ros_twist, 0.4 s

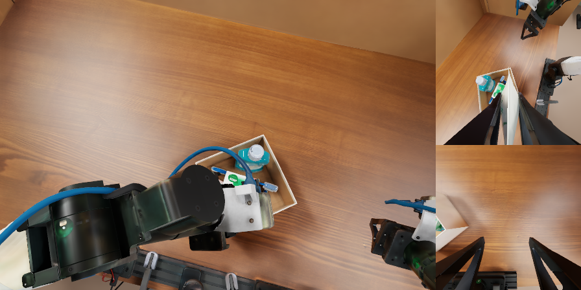R 218 -367 186, 45 0 -89, -1 -100 0, 73. L 176 -55 304, 28 -65 -71, -93 -38 -2, 25. Camera 145 -21 763, 26 6 -96, 25 -97 0

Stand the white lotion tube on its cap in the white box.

right_twist: {linear: {x: 0.000, y: 0.000, z: 0.000}, angular: {x: 0.00, y: 0.00, z: 0.00}}
right_gripper: {position: 0.074}
left_twist: {linear: {x: 0.002, y: 0.003, z: 0.000}, angular: {x: 0.01, y: -0.01, z: 0.02}}
left_gripper: {position: 0.000}
